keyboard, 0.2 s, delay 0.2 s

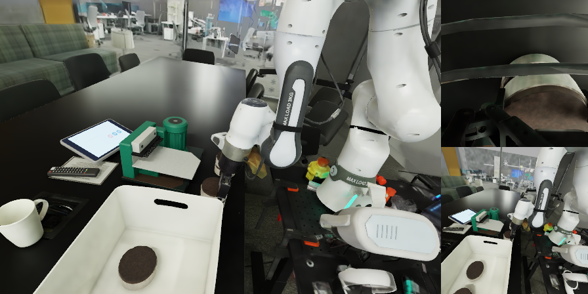R 61 521 560, -15 99 1, -6 0 -100, 80. Camera 583, 7 52 85, 99 -13 0

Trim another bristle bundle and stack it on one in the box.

> a33 r12 w28 e2 x41
